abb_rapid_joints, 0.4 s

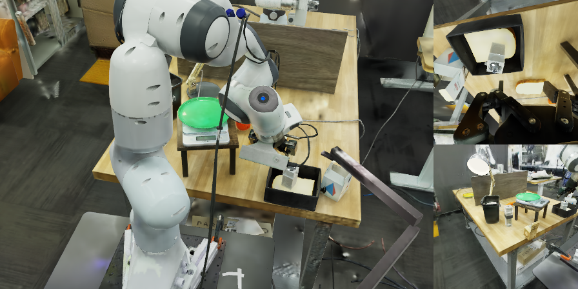R joints -49 4 24 -149 97 177 -109, 401 -257 156, 45 -12 -88, 24 97 -1, 76. Camera -565 -254 1017, 74 14 -66, 19 -98 0
MoveAbsJ [-49.2,3.7,24.5,-149.0,97.4,176.5,-109.3], vmax, fine, tool0;
g_MoveTo 76.3;

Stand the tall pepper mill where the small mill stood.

MoveAbsJ [-46.4,-9.0,28.1,-158.5,75.0,170.3,-89.4], vmax, fine, tool0;
g_MoveTo 76.1;
